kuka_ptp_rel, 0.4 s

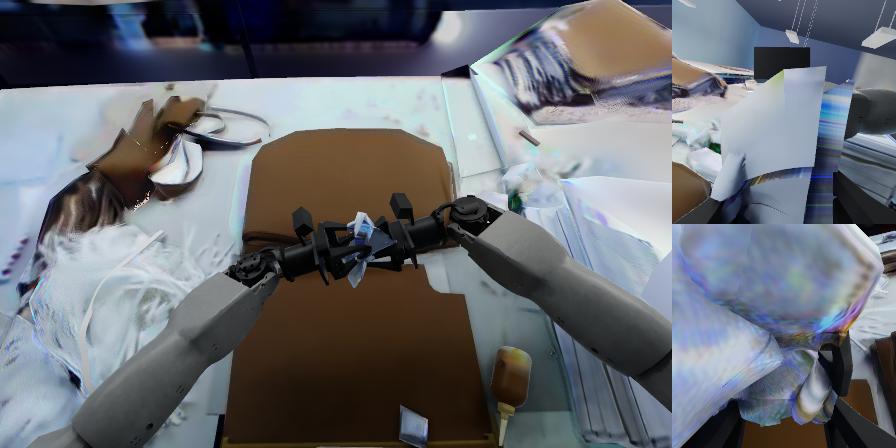R joints -24 -39 48 96 -39 -13 63, 448 17 240, -24 95 -20, 95 19 -25, 46. L joints 2 38 -32 -104 51 -4 45, 454 18 279, 24 -95 21, -95 -19 25, 49. Torso joints -205. Base. Head 0 58. Camera 154 61 812, 53 1 -85, 1 -100 -1

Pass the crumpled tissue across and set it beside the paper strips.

R: PTP_REL {A1 -0.28, A2 -0.42, A3 -0.04, A4 -0.45, A5 0.22, A6 0.09, A7 0.49}
R: GRIP(79.7)
L: PTP_REL {A1 -0.71, A2 0.86, A3 0.39, A4 -0.92, A5 0.38, A6 1.00, A7 -0.41}
L: GRIP(42.8)
